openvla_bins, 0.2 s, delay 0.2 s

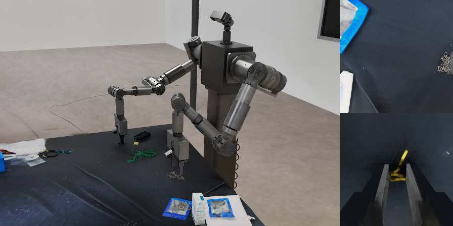R -287 170 2024, 1 94 34, -35 -32 88, 13. L 32 246 1516, -1 95 31, -35 -30 89, 80. Camera 872, 0 -94 -34

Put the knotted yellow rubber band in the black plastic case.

140 117 134 127 68 107 0 128 128 128 128 128 128 255
